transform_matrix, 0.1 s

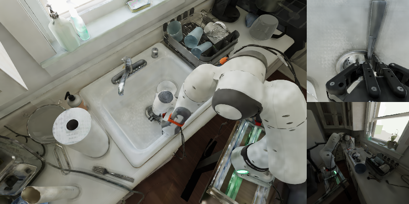R 541 17 -179, 16 -3 -99, 23 97 1, 10. Camera 335 373 835, 24 -39 -89, -84 -55 1
matrix: -0.959 0.233 0.161 0.541 0.231 0.972 -0.029 0.017 -0.164 0.010 -0.986 -0.179; gripper: 0.010

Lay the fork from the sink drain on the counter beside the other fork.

matrix: -0.965 0.210 0.155 0.542 0.208 0.978 -0.032 0.015 -0.158 0.001 -0.987 -0.122; gripper: 0.000
